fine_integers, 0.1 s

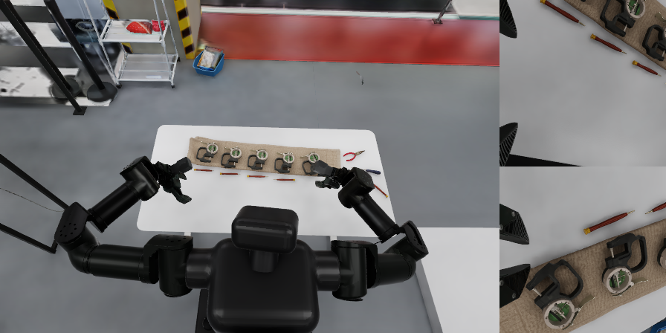R 505 -287 70, 43 26 -87, 87 -39 31, 27. L 399 299 131, 15 -40 -91, -94 -35 -1, 96. Camera -153 37 1304, 50 0 -86, 2 -100 1
50541,-28665,6989,24634,17189,7975,2669,39914,29872,13128,23385,-16296,5279,9640

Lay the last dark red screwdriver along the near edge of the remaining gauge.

50206,-31000,6871,25044,16518,8143,2794,39919,29885,13120,23374,-16312,5286,9638
